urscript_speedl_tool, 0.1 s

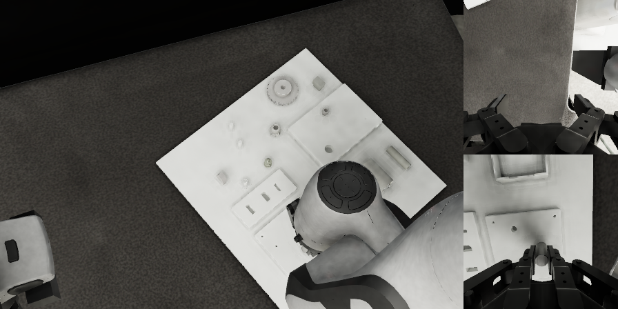R 133 981 215, -1 100 1, 56 1 -82, 15. L -253 723 87, 3 100 -2, 33 -3 -94, 85. Camera 1033, 0 93 36, 100 0 0

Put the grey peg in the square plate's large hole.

speedl(in_tool([0.000, 0.000, 0.000, 0.00, 0.00, 0.00]), a=5) # right
rq_move(254) # right
speedl(in_tool([0.000, 0.000, 0.000, 0.00, 0.00, 0.00]), a=5) # left
rq_move(0) # left
